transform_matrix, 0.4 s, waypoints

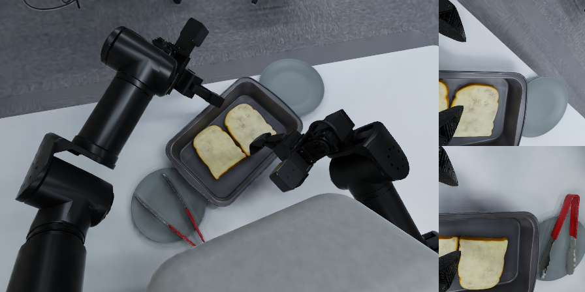R 332 -109 91, 1 40 -92, 77 58 26, 92. L 565 -8 93, 10 -51 -85, -77 -58 26, 92. Camera 148 31 873, 32 -4 -95, -14 -99 0
right matrix: -0.638 0.770 0.011 0.332 0.709 0.581 0.400 -0.109 0.302 0.263 -0.916 0.091; gripper: 0.092
left matrix: 0.627 -0.772 0.100 0.565 -0.632 -0.580 -0.515 -0.008 0.455 0.260 -0.852 0.093; gripper: 0.092

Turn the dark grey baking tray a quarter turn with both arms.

right matrix: -0.639 0.769 0.011 0.333 0.708 0.583 0.399 -0.109 0.300 0.263 -0.917 0.086; gripper: 0.078
left matrix: 0.631 -0.769 0.105 0.564 -0.627 -0.585 -0.514 -0.008 0.456 0.259 -0.851 0.089; gripper: 0.078
